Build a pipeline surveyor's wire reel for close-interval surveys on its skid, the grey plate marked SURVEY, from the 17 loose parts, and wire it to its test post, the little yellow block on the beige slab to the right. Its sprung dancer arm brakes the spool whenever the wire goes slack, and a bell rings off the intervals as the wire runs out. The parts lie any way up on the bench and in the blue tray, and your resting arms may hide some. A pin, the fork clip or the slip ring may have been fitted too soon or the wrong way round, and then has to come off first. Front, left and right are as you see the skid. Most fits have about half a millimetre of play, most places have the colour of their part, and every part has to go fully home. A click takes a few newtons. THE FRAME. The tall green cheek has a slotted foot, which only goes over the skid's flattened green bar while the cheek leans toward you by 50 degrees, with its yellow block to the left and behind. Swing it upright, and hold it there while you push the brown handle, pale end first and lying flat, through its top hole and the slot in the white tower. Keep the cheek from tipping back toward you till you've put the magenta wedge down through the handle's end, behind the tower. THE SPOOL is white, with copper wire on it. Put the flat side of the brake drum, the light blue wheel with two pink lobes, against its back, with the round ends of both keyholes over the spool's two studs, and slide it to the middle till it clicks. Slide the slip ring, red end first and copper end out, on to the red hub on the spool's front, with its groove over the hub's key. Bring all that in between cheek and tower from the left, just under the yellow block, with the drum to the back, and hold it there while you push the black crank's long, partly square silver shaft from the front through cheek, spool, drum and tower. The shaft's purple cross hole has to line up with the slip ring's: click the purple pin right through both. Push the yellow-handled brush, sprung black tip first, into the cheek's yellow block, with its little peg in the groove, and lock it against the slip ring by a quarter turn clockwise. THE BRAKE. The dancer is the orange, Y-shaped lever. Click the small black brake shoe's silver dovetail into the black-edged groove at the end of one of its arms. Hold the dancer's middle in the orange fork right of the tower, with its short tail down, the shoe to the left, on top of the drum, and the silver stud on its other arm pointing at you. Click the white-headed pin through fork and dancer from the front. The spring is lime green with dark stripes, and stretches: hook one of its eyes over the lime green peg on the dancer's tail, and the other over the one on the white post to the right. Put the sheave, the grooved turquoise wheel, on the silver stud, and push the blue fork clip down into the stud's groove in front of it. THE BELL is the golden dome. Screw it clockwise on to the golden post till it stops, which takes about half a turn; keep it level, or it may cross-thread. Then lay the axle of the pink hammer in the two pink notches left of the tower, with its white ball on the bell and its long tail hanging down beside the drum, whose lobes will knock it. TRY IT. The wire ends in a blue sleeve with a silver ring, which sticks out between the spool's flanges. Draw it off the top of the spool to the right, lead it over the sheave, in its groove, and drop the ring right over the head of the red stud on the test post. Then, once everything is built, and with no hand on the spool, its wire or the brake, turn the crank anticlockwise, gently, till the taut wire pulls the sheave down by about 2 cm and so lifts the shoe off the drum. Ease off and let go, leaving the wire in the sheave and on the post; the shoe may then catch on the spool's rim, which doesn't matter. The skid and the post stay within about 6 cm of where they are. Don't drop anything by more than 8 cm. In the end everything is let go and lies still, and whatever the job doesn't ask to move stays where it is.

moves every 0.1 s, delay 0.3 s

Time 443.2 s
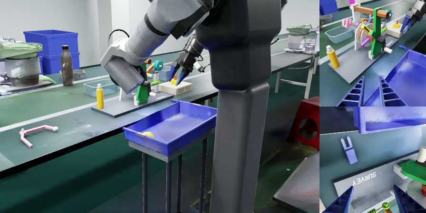C519 R522600605464591477442460429063e613520635 L477568523501527596600500499024e513501423

R502505507520496495500e464494498
R499500509517497498500e473494498
R499498505510498499500e484496498
R500499502504499500500e494498500
